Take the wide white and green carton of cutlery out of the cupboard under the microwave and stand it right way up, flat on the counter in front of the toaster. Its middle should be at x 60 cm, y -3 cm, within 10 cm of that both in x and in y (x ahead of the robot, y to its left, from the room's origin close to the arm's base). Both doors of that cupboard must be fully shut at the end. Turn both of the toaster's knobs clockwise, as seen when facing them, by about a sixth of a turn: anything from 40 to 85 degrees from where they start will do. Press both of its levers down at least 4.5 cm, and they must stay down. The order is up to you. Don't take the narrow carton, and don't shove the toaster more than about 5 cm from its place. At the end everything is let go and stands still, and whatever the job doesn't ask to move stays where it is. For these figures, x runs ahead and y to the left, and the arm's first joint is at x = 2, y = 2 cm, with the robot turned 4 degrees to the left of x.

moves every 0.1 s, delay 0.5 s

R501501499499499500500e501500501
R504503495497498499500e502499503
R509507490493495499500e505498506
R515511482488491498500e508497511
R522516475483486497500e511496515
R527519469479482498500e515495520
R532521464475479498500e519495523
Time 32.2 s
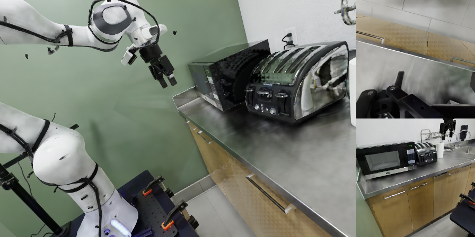C520 R483531414511599494450510586088e378453349

R537522461472476500500e523495525
R541522460470472501500e527495526
R544522460467469504500e531496527
R547521461465466507500e535497526
R549521463464464509500e539498525
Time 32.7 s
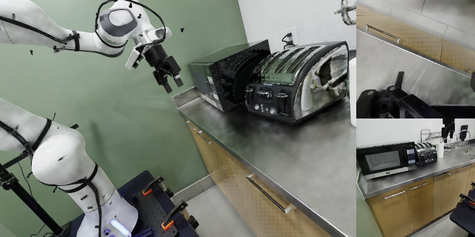C520 R488535406515597480440525576088e381452352

R551521467463462512500e542500523
R552521471463461515500e545501521
R553522477462460518500e548503518
R553524484462459520500e550505514
R553526492463458521500e551507510
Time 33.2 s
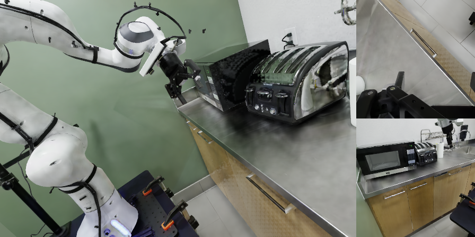C520 R502543391525582449419546535088e391451361

R552529499464458523500e552509507
R551531506465458523500e552511503
R548533512465459523500e552513499
R546535519467459522500e551515494
R542537525469460521500e551516489
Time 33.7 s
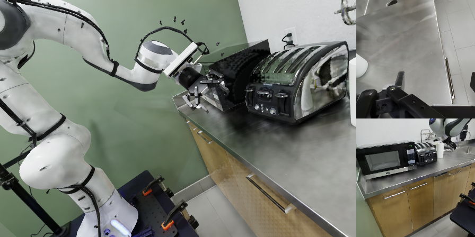C520 R520551380543558431410531470088e406451367

R539537530471461519500e548517486
R534535534473463518500e545518483
R530533537476464515500e542519481
R526530539478466513500e539519479
R523526539480468511500e535519478
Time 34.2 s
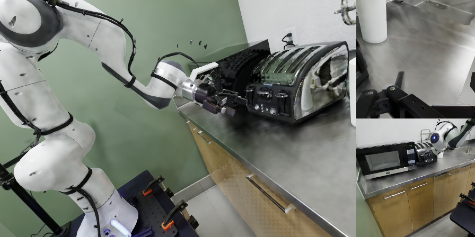C520 R536563382565542437438483424088e423455368

R519522538482471509500e532518478
R516518536484474507500e528518479
R514514533486477505500e524516480
R511511530489480503500e521515481
R510508525491483502500e517513483
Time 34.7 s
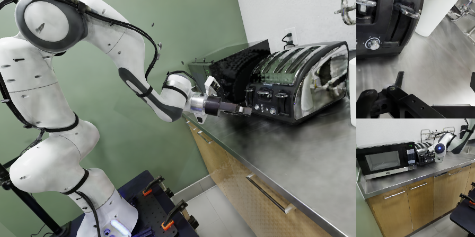C520 R546576394583538459483446417088e438461363

R508505520493487502500e513510486
R507503514495491501500e509508489
R506501509497494501500e506505492
R505499506499496500500
R505498504
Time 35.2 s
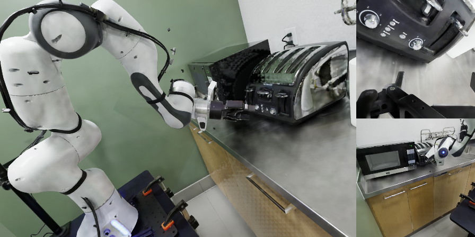C520 R549582406590538478511431428088e446466357

R504498503
R504498502
R504499502
R503500501
hold
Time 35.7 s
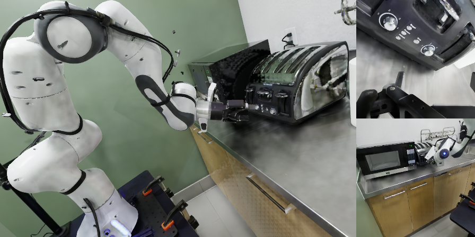C520 R550583410591537484518428433088e449468355

hold
hold
hold
hold
hold
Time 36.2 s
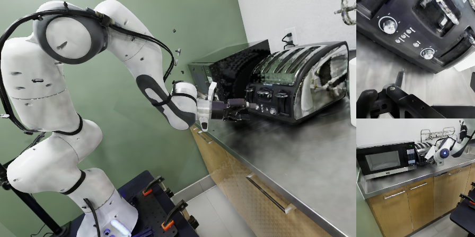C520 R551583410592537486519428433088e449468354

R506503498
R513507496499499500500
R518511494499499500491
R522515492500499501491
R523517492500499501477
R523517493500498501484
R517514496500499501487
R515511498500499501480
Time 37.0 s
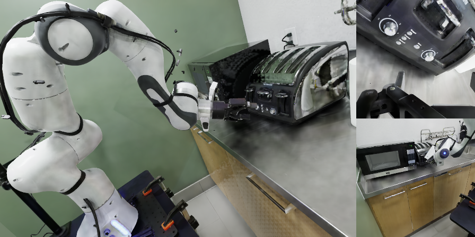C520 R553583411592537486519428434087e451469353

R514508501500500501484
R513506502500500500484
R510505502500500500491
R509505502500499500488
R509505503500499500488
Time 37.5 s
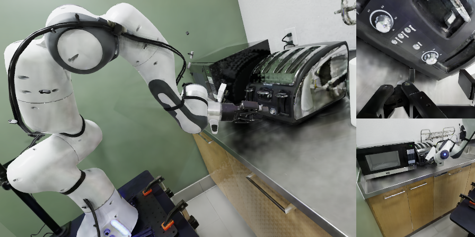C520 R560587408592537488521428434062e455474350

R510504503499500500491
R510504504
R508504504
R505504504
R502503503
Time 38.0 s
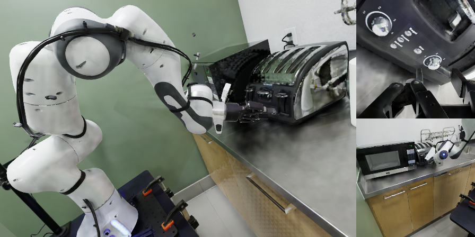C520 R564589408592538488521428434039e458477349

R501503502
R501502501
hold
hold
hold
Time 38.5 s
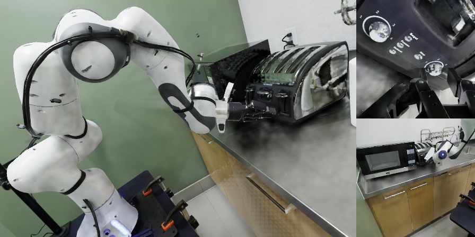C520 R566589409592538488521428434034e460479349

R501498500
R501498500
R501498500
R501498500501500500466
R501498500501500500466
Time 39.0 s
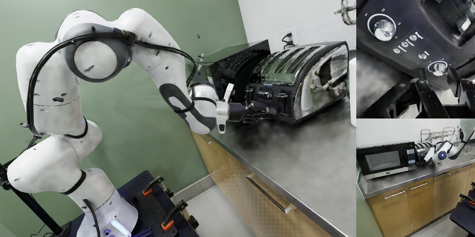C520 R566590409592538488522427435034e460479350

R501497499501501500469
R500499500501500500478
R498498501501500500480
R498498501501500500480
R498498501501500500480
R498498501
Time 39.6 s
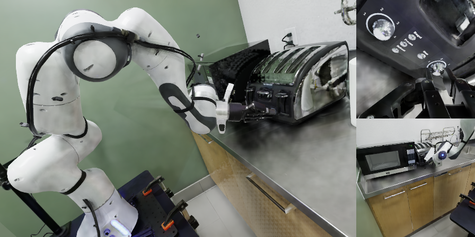C520 R566590409592538488521427435021e460479350

R498498501
R498498501
R498498500
R498499501510500503490
R497499501518500505490
R497499501524500507490
R497499502527500508490
R497499502527500508490
R497499501528500508490
R497499501528500507490
R497499501528500507490
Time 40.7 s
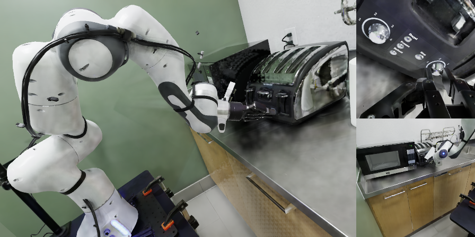C520 R566590409591542491523434428020e459478348

R498498501528500507490
R498498501529500508490
R498498501529500508490
R498498501529500508490
R498498501529500508490e500548441
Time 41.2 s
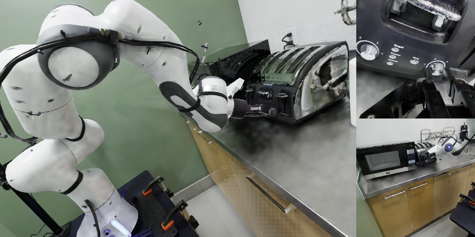C520 R566590410585552507529465411020e458479339

R498498501530500508490e498559437
R498498501523500506490
R498498500516500503490
R498498500509500501490
R498498499504500500490
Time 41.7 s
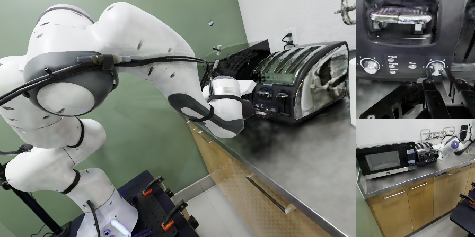C520 R566590410579556526531500405020e458487326

R498499499
R498499499
R498499499
R498499499
R498499499
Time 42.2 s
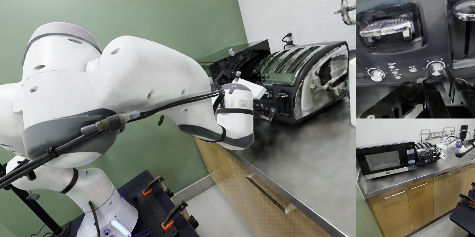C520 R566590411575554538530523407020e458499313

R498499499
R498499499
R498499499
R498499499
R498499499
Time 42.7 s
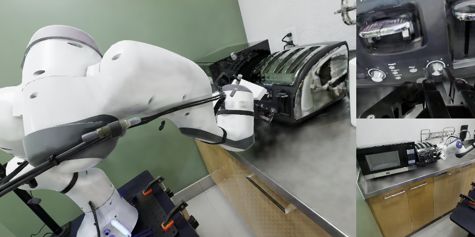C520 R566590411575554538530524408020e458500312

R498499499499500499514
R498499499499500499514
R498499499499500500514
R499500499499501500507
R501501498
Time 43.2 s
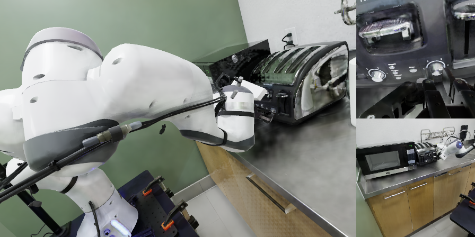C520 R566590411575553539530525408020e458501312

R502502499
R503501499
R503501499
R502501499
hold
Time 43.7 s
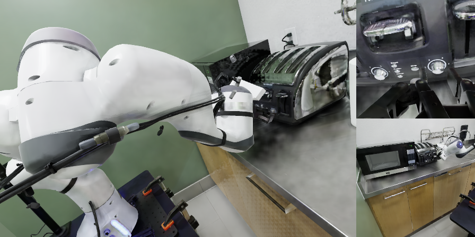C520 R565589411575553540531525408034e457501311

hold
R490501497
R480501493
R482486486496502498500e480488485
R488470480493504496500e474478486
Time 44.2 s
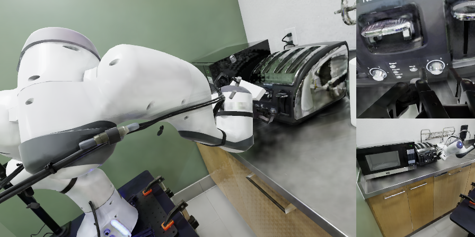C520 R565589410576552539530525408034e457501311

R497453476490506493494
R503444474488506492494
R505441475486507491485
R507440475485507490489
R511453482488505492481e479461517
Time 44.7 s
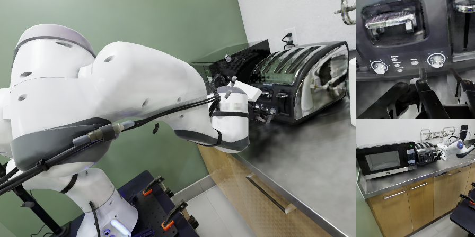C520 R562589410577553537529522407034e455498311

R515466489491503495489e490477514
R520482496495502497484
R526492501498501499493
R523505503500500499495
R518516503
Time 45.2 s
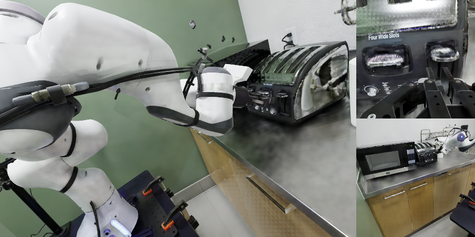C520 R565570402584549523523506403016e447486311

R512525502
R508530502
R507530502503498500500
R507528502504499500500
R507524503504499500500
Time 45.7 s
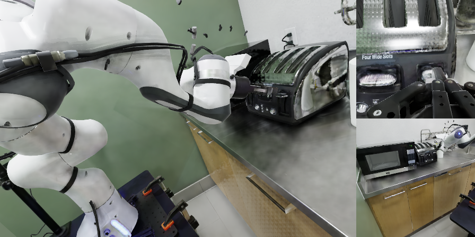C520 R570564401587547517520498402000e446480316

R507517504504499500500
R507514504504499500500e510527486
R507512504504499499500e509526486
R507512504503499499500
R507513503503499499500
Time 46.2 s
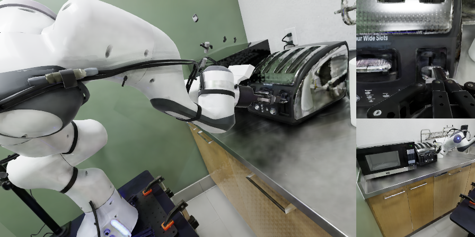C520 R570574400586548516520496402000e450485315

R506514503503499499500
R506514503503499499500
R506511503503499500500
R506508504503499500500
R506505504503499500500e506520491
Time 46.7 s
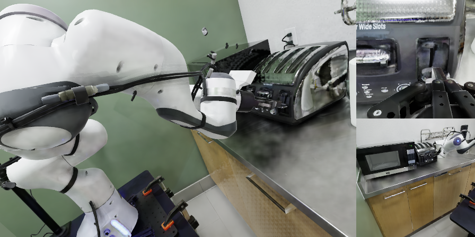C520 R570578400586548516520497402000e452489313

R507504504503499499500e505519491
R507504504503499499500
R507503504503499499500
R506503504
R504502503
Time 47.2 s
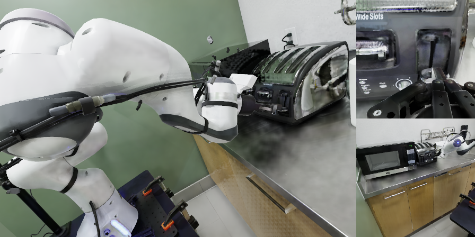C520 R570581400586548516520497402000e453492312

R502501503
R501499502
R500498501
R488493497
R476488493
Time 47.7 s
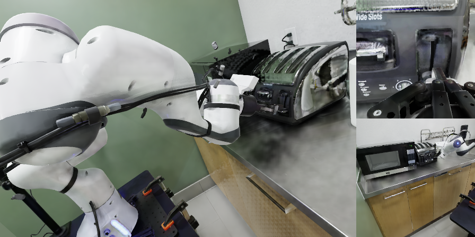C520 R571582400586547517520499402000e454494311

R469489498494499499500
R465492501489499498500
R467499510481499497500
R471503518476499497500
R474505524473500497514
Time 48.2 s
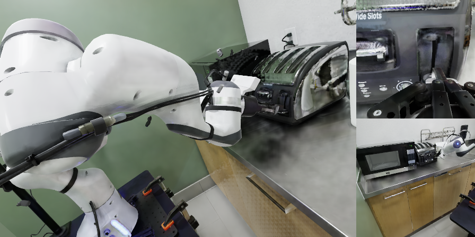C520 R571582401586547518521500402000e454496310

R478506526471500496507
R480506524471500496510
R482506521470500495500
R483505518471500495510
R484505517471500495506
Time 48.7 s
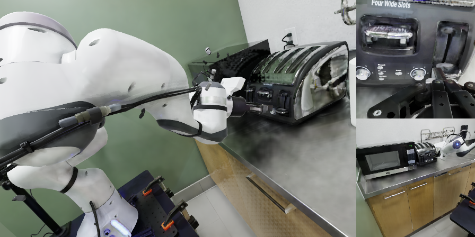C520 R564581405587546516523489403000e453493310

R484504517471500495510
R486503516472500495505
R492499508479500495500
R500497505484501496505
R506496502486501497506
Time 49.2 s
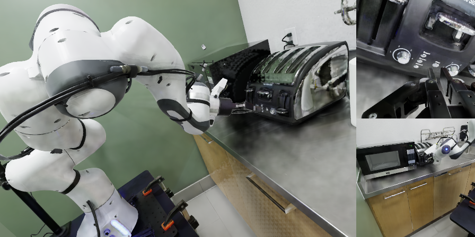C520 R557586420589545502525455414016e461487330

R512495498490502498509
R514495497493502498505
R514496496496502499500
R511497494497502499500
R510498495498502500500
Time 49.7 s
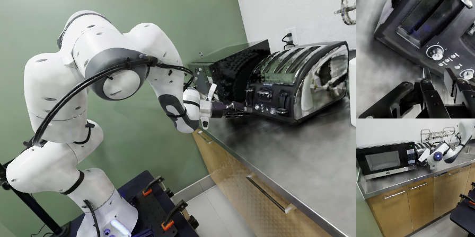C520 R552590430591540493524433429027e465487345

R510499496
R510499498
R511499498
R509499498
R507498498
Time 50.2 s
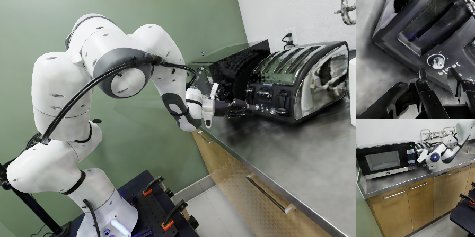C520 R556590431592538491523429434034e467488348

R505497497
R503496497
R503496497
R502496497
R502496497
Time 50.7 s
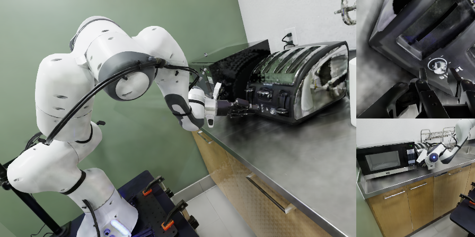C520 R559591431592538490522428434034e468490349

R501496497
R500495498
R499495498
R499496498
R499497499
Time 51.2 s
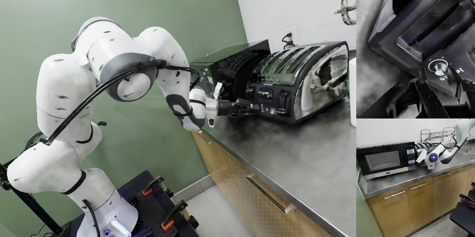C520 R560591431592538489522428434034e468491349

R499499499
hold
hold
hold
hold
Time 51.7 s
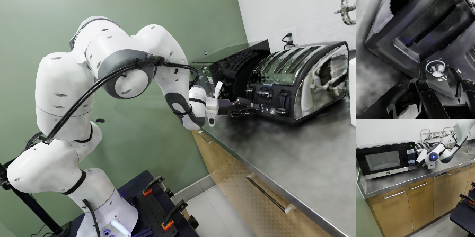C520 R560590431592538489522428434034e467489350

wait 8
R500499499501501499466
R500499499501501499466
R500499499500500499469
R500499500500500500478
R500500500500500500481
R500500500500500500481
